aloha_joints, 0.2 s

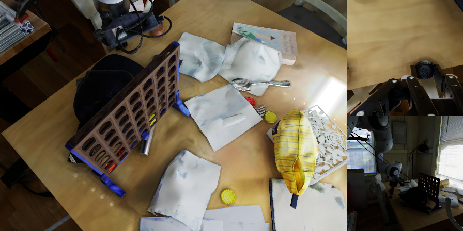R joints 24 33 17 -123 3 148 -123, 378 380 14, -20 7 -98, -32 -95 0, 30. Camera 838 71 548, -28 36 -89, 78 62 1
[0.428, 0.575, 0.289, -2.145, 0.045, 2.581, -2.155, 0.34]

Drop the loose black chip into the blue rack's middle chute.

[0.430, 0.569, 0.283, -2.142, 0.034, 2.572, -2.156, 0.00]
